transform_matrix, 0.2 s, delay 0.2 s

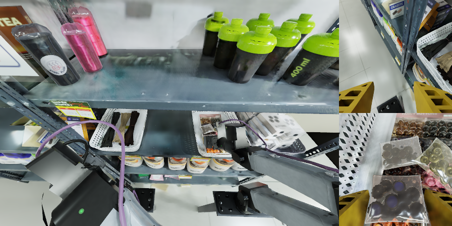R 274 -164 42, 67 20 -72, 19 -98 -10, 71. L 57 351 217, 32 70 -64, 88 -47 -6, 48. Camera -40 55 603, 66 3 -75, 3 -100 -1
right matrix: 0.721 0.189 0.667 0.274 0.071 -0.977 0.201 -0.164 0.690 -0.098 -0.717 0.042; gripper: 0.071
left matrix: 0.343 0.882 0.323 0.057 0.546 -0.467 0.696 0.351 0.765 -0.063 -0.642 0.217; gripper: 0.048

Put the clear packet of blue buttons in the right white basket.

right matrix: 0.724 0.201 0.660 0.274 0.073 -0.974 0.216 -0.161 0.686 -0.109 -0.720 0.041; gripper: 0.069
left matrix: 0.346 0.881 0.322 0.057 0.546 -0.468 0.695 0.351 0.763 -0.064 -0.643 0.217
